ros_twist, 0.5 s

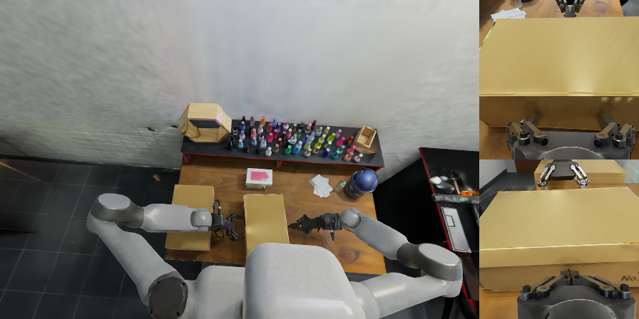R 304 -190 78, -7 80 -60, 100 9 0, 0. L 285 23 73, 8 -69 -72, -99 -11 0, 89. Camera 66 54 1296, 44 1 -90, 6 -100 2

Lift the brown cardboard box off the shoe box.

right_twist: {linear: {x: 0.003, y: -0.012, z: -0.030}, angular: {x: 0.00, y: 0.00, z: 0.00}}
right_gripper: {position: 0.000}
left_twist: {linear: {x: 0.000, y: 0.012, z: -0.030}, angular: {x: 0.00, y: 0.00, z: 0.00}}
left_gripper: {position: 0.089}
